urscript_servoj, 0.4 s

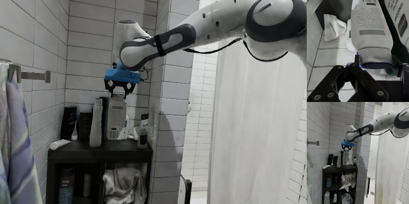R joints 7 28 19 -78 -37 127 61, 773 237 241, 53 -17 -83, 36 93 5, 56. Camera -13 529 289, 84 -53 -7, -52 -85 9
servoj([0.1304, 0.4956, 0.3298, -1.3654, -0.6467, 2.2187, 1.0685])
rq_move(87)

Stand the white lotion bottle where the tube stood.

servoj([0.1320, 0.3674, 0.3422, -1.5601, -0.6470, 2.2751, 1.1255])
rq_move(207)
